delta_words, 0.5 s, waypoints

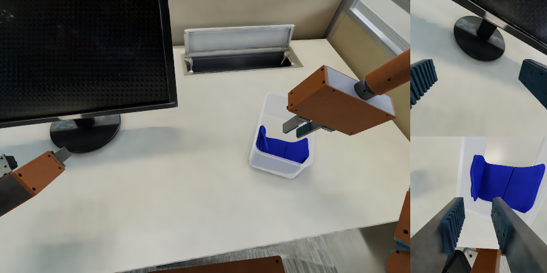R 226 395 299, -31 93 18, 94 33 -10, 28. L -317 432 210, -9 63 77, 84 -36 40, 88. Camera 565, 4 82 57, 100 -5 0

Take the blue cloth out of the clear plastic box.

R left 16 down 25 near 4 tipnear 1 close 2 L tipaway 0
